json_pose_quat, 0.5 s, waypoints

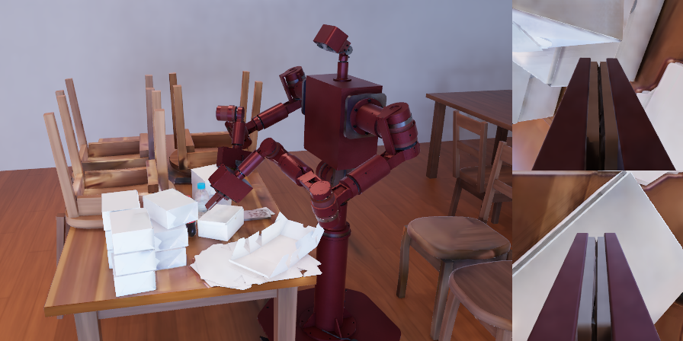R 419 -35 184, 25 40 -88, 94 12 32, 0. L 557 133 199, 69 -14 -71, -71 -28 -64, 0. Camera 949 1677 903, -32 -88 -34, -94 34 0
{"right": {"position": [0.419, -0.035, 0.184], "rotation": [0.035, -0.618, -0.748, -0.241], "gripper": 0.000}, "left": {"position": [0.557, 0.133, 0.199], "rotation": [0.174, -0.724, 0.575, -0.339], "gripper": 0.000}}

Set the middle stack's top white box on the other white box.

{"right": {"position": [0.583, -0.048, 0.189], "rotation": [-0.010, -0.490, -0.800, -0.346]}}
